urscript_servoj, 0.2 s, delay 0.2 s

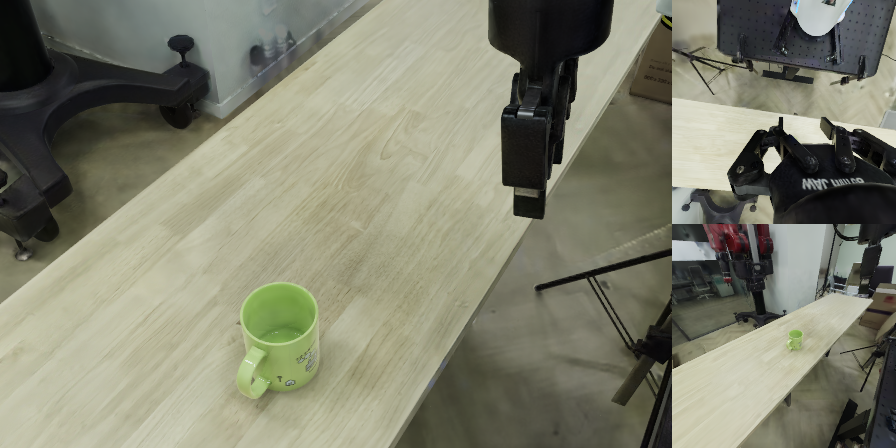R joints 0 -26 -9 -149 -5 113 -13, 336 -56 341, -19 2 -98, -13 99 5, 63. Camera 276 338 673, 36 -60 -72, -85 -52 0
servoj([0.0036, -0.4500, -0.1576, -2.6083, -0.0788, 1.9804, -0.2252])
rq_move(65)

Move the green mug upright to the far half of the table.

servoj([0.0218, -0.2507, -0.1588, -2.5417, -0.0393, 2.1568, -0.1976])
rq_move(98)
